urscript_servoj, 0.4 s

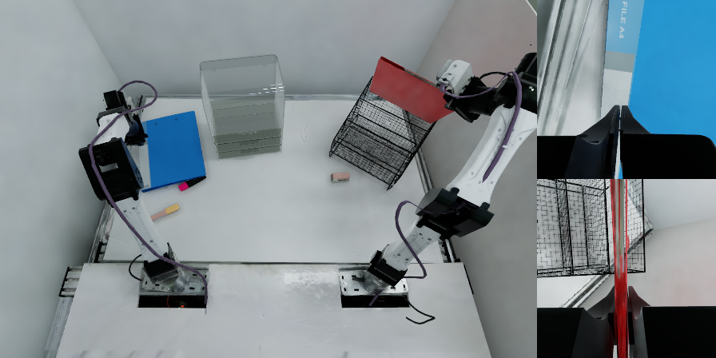R joints -38 102 134 -86 -42 -86, 368 -444 396, 73 30 -61, 66 -51 55, 6. L joints 26 123 98 -34 0 -1, 472 489 80, 47 19 -86, 38 -93 0, 0. Camera -166 17 965, 48 0 -88, 0 -100 0
servoj([-0.6623, 1.7801, 2.3381, -1.4950, -0.7301, -1.4964]) # right
rq_move(237) # right
servoj([0.4517, 2.1468, 1.7073, -0.5860, -0.0067, -0.0144]) # left
rq_move(255) # left

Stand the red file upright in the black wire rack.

servoj([-0.5990, 1.8241, 2.3810, -1.5032, -0.6388, -1.4301]) # right
rq_move(255) # right
